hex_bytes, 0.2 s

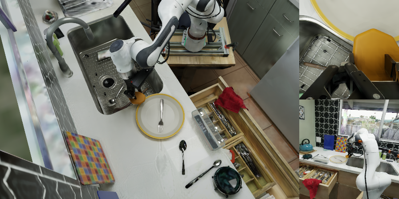R -64 1069 562, 23 95 -21, -51 -6 -86, 51. Camera 1382, 0 89 45, 100 0 0

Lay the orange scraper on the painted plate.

91C88D8598757FD6A1DF7
